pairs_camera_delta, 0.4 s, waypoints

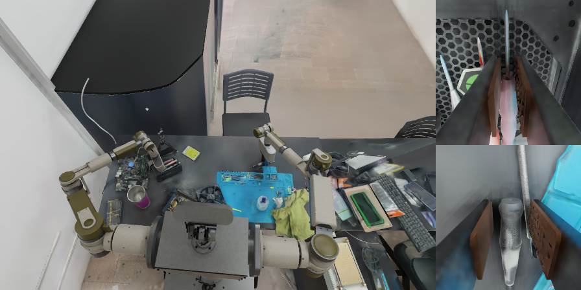R 295 107 1521, 6 67 74, 30 69 -65, 28. L -355 121 1497, -3 38 92, -45 -83 33, 11. Camera 1373, 1 -51 -86

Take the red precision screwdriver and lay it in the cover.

R: position x=+0 y=-1 z=+1 rotation rx=+0.8 ry=+0.0 rz=+0.0 grip=-28 | L: rotation rx=+0.1 ry=+0.1 rz=+0.1 grip=+12
